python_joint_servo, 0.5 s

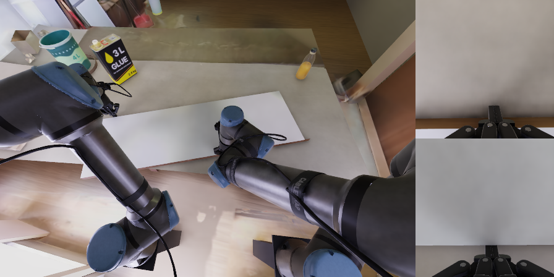R joints -40 -105 -124 -42 91 34, 395 -29 21, 0 -1 -100, 27 -96 0, 1. L joints -50 -126 -89 -55 91 25, 594 633 21, 0 0 -100, 26 -96 0, 1. Camera 72 -6 758, 49 9 -87, 10 -99 -5
right.servo_j([-0.701, -1.825, -2.171, -0.730, 1.597, 0.598])
right.gripper.move(0.001)
left.servo_j([-0.864, -2.207, -1.552, -0.967, 1.592, 0.434])
left.gripper.move(0.001)

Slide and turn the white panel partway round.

right.servo_j([-0.764, -1.874, -2.096, -0.759, 1.595, 0.482])
right.gripper.move(0.000)
left.servo_j([-0.857, -2.202, -1.557, -0.974, 1.595, 0.388])
left.gripper.move(0.000)
